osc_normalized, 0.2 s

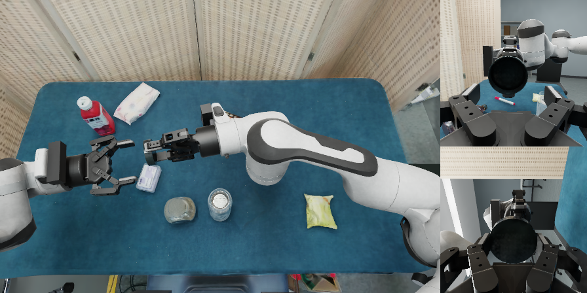R 423 149 288, -24 97 0, 1 0 -100, 59. L 405 202 277, 21 -98 0, -98 -21 -1, 85. Camera 187 -13 879, 39 1 -92, 2 -100 0

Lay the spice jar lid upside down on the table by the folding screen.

[0.003, -0.004, 0.000, -0.006, -0.002, 0.000, 0.55, 0.005, -0.028, -0.003, 0.000, 0.000, 0.000, -1.00]
